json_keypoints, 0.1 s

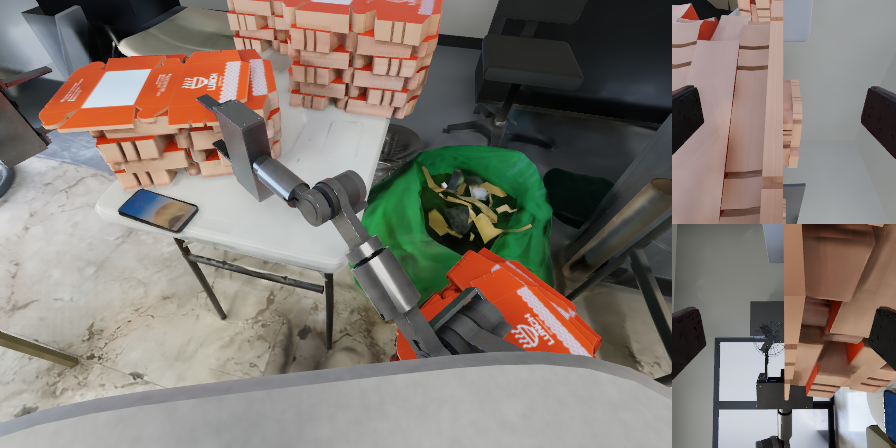R 650 175 184, 80 60 0, 0 0 -100, 94. L 802 531 185, 78 -63 0, 0 0 100, 94. Base. Head -6 50. Camera 60 -9 553, 63 -7 -77, -11 -99 0
{"right": {"points": [553.2, 103.5, 183.9, 649.8, 174.9, 240.5, 649.4, 175.0, 126.7]}, "left": {"points": [708.9, 606.5, 184.9, 802.0, 530.9, 241.9, 802.1, 530.8, 128.1]}, "base": [0.0, 0.0, 0.000], "head": [-0.104, 0.873]}

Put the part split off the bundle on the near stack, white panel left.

{"right": {"points": [539.6, 93.6, 186.9, 636.2, 165.0, 243.6, 635.8, 165.0, 129.6]}, "left": {"points": [682.2, 629.4, 186.7, 775.3, 553.8, 243.7, 775.5, 553.8, 130.0]}}
